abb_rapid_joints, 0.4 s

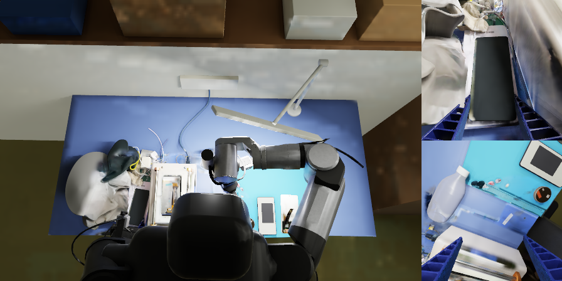R joints -85 -45 80 -115 -82 80 62, 270 -73 178, -2 -8 -100, -88 -47 6, 94. L joints 52 25 -8 -116 58 9 135, 152 278 26, 72 -13 -68, -16 -99 2, 65. Camera 50 -23 1340, 32 0 -95, 2 -100 0
T_ROB_R: MoveAbsJ [-85.3,-45.5,79.9,-114.6,-82.0,80.3,61.8], vmax, fine, tool0;
T_ROB_R: g_MoveTo 93.7;
T_ROB_L: MoveAbsJ [52.2,24.7,-8.3,-116.2,58.2,9.3,134.7], vmax, fine, tool0;
T_ROB_L: g_MoveTo 65.0;

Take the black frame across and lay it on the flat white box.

T_ROB_R: g_MoveTo 94.2;
T_ROB_L: MoveAbsJ [55.3,23.5,-5.9,-121.0,56.7,12.8,133.6], vmax, fine, tool0;
T_ROB_L: g_MoveTo 80.0;
